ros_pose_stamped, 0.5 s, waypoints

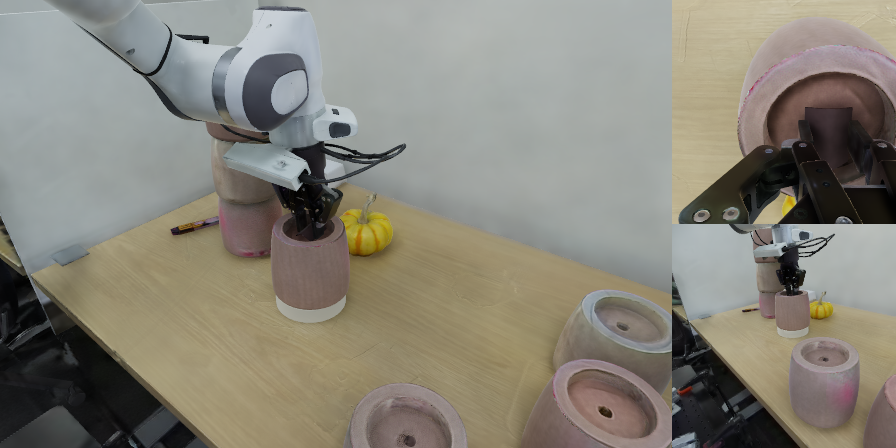R 563 44 157, 9 -1 -100, 2 100 -1, 31. Camera 76 -368 556, 69 50 -52, 59 -81 0
pose: {position: {x: 0.5632, y: 0.0439, z: 0.1571}, orientation: {x: 0.010, y: 0.999, z: -0.005, w: 0.043}}
gripper: {position: 0.0314}

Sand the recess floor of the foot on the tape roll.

pose: {position: {x: 0.5389, y: 0.0420, z: 0.1563}, orientation: {x: 0.009, y: 0.999, z: -0.006, w: 0.041}}
gripper: {position: 0.0004}
